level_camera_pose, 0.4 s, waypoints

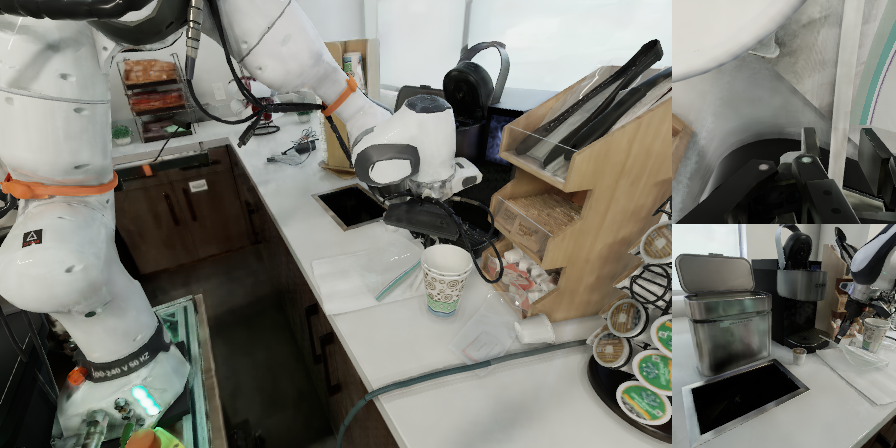R 186 436 618, 16 96 23, -83 0 56, 29. Camera 487, -4 50 87, 100 9 0
R547609404516596523417500556029

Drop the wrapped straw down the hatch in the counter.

R549614406517596524417501556029
